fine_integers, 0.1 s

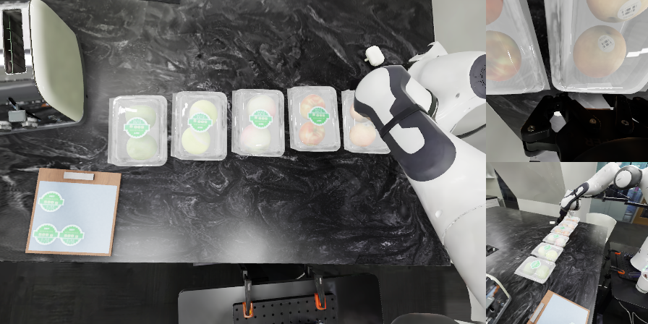R 740 -259 42, 35 -2 -94, 3 100 -1, 68. Camera 461 173 700, 12 -11 -99, -6 -99 11
74041,-25874,4198,428,27840,-199,6796

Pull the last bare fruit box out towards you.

67877,-24835,5092,397,27929,-82,6850
